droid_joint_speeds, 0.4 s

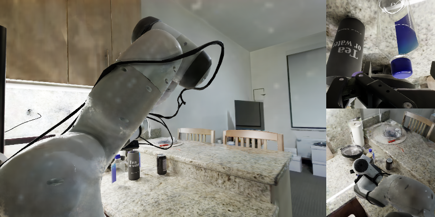R joints -36 39 81 -136 -77 161 35, 353 483 334, 20 54 -82, -94 35 0, 88. Camera -89 -318 567, 71 70 3, 70 -71 -4

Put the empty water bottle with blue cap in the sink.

[0.00, 0.00, 0.00, 0.00, 0.00, 0.01, 0.00, 0.50]
